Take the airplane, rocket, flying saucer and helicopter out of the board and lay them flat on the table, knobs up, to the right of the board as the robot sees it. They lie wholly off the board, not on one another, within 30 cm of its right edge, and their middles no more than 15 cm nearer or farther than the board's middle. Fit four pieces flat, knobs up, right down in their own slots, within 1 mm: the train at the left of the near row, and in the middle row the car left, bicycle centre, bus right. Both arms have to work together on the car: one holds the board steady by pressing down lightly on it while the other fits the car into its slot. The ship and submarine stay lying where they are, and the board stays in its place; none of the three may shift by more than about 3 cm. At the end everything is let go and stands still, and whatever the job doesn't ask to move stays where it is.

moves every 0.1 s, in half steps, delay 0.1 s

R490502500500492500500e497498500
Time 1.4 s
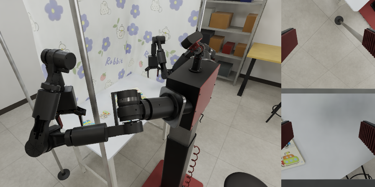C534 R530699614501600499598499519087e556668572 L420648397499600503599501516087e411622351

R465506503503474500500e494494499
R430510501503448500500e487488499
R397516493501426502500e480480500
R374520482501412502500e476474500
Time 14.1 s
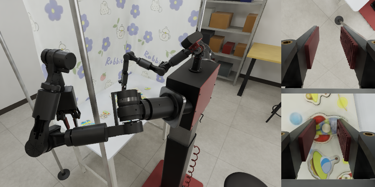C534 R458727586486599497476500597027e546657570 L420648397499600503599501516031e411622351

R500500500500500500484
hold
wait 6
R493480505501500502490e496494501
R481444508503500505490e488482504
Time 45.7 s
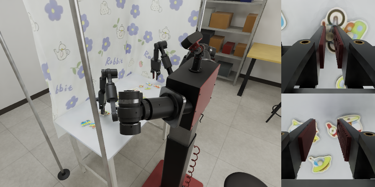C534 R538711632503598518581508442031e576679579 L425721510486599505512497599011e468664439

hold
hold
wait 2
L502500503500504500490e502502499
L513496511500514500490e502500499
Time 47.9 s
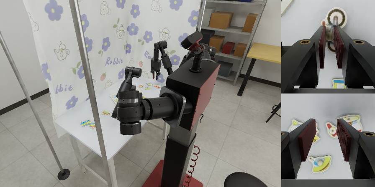C534 R538711632503598518581508442031e576679579 L483719524504599514595501469011e469662439

L510502497499508498490e500500500
hold
hold
hold
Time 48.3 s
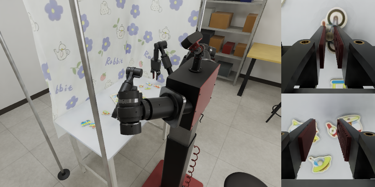C534 R538711632503598518581508442031e576679579 L485720523505599513593500463011e469663439

hold
L500516500e502506496
L498544501500498500490e505514487
L499552498e504516485
L498530497e501510492
L499508498
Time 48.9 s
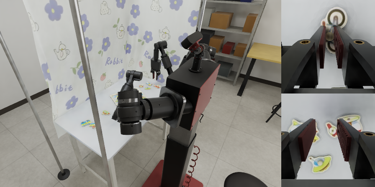C534 R538711632503598518581508442031e576679579 L485727523506599513593499464011e470664438

hold
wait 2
L498500501501500502522
L500500500501500502522
L500498500500500500520
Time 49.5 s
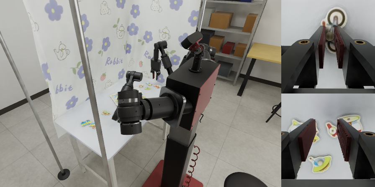C534 R538711632503598518581508442031e576679579 L485727523505599513593500464019e470665437

L500500500500500500506
hold
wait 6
L501488504e499494506
L502464513503500500500e497486512
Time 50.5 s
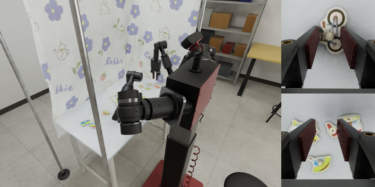C534 R538711632503598518581508442031e576679579 L485727523505599513593500464031e470665437

L502456516504500499500e495486511
L500476510e496494505
L500494503
hold
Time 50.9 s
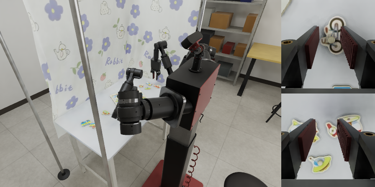C534 R538711632503598518581508442031e576679579 L485721526505599516593501464031e469663439

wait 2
L492496503503496500500e499502498
L465486513506486501500e498504497
L426476524510472500500e498506497
L391468526514456500500e498508494
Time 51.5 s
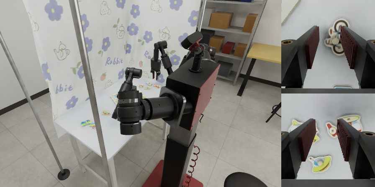C534 R538711632503598518581508442031e576679579 L481719528504598519596502471031e470663439

L359464520514444500500e497510492
L334468501514434500500e497510492
L317476479513426498500e497514490
L309488450510424497500e500514490
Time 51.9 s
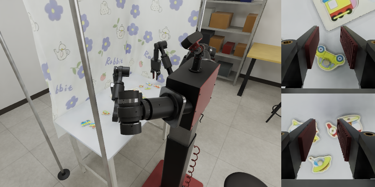C534 R538711632503598518581508442031e576679579 L450712531494596529599502514031e469666437

L314504419505422497500e500514490
L331520395501422494500e503514490
L355530380498426494500e506514491
L381536376497434495500e506514491
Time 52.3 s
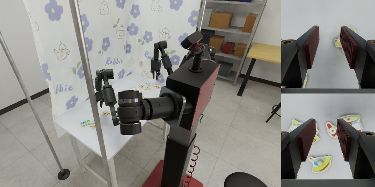C534 R538711632503598518581508442031e576679579 L413715513481595524576499565031e469669435

L413536385497446495500e507512493
L444532408495460496500e505508494
L470520445496476498500e503504498
L489508478499492498500e500502500
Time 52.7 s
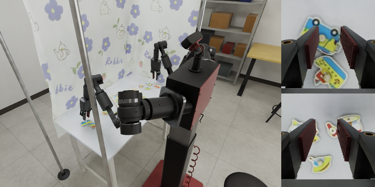C534 R538711632503598518581508442031e576679579 L396721492477596514548499588031e470671434

L498502494
hold
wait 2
L500512500e501504494
L502536499e506514484
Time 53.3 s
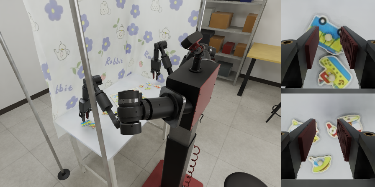C534 R538711632503598518581508442031e576679579 L395722490477596513546499589031e470671433

L502542496e506516481
L502524496e503510488
L502506499
hold
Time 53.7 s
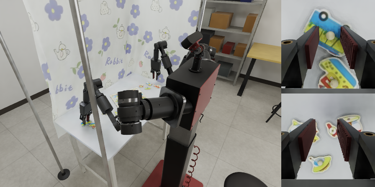C534 R538711632503598518581508442031e576679579 L396728489477597512546500589031e471673431

hold
hold
L500500500500500500476
L500500500500500500476
L500500500500500500484
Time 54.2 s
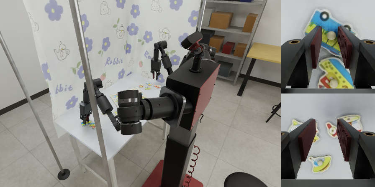C534 R538711632503598518581508442031e576679579 L396728489477597512546499589017e471673431

hold
hold
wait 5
L497484507501500502490e499496506
L493452517505498504490e496486518
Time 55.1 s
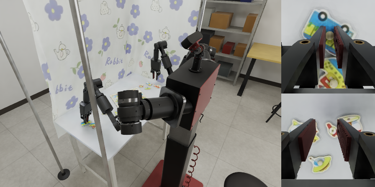C534 R538711632503598518581508442031e576679579 L396727490477597513546499589011e471673431

L491444521507498503490e495482521
L494468512e497490512
L500492503
hold
